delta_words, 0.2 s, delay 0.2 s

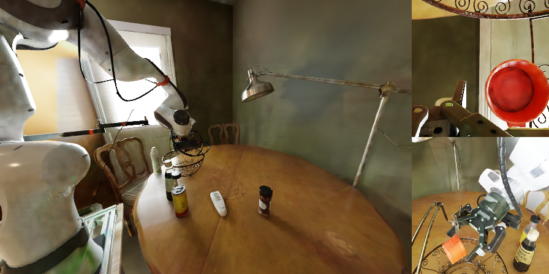R -178 214 773, -21 50 84, -97 0 -25, 88. Camera 466, -2 27 96, 100 6 0

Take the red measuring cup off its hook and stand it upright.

R left 3 down 1 away 3 tipaway 0 close 4
